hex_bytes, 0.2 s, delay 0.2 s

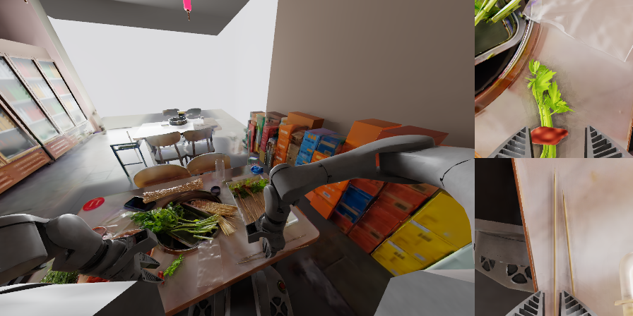R 125 626 271, 1 100 0, -21 1 98, 14. L -281 592 192, 22 96 16, 61 -1 -79, 49. Base. Camera 664, 0 51 86, 100 0 0

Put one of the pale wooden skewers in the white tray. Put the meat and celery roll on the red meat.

8027D189F802804804E028117F68C27EC7E683F945800800800
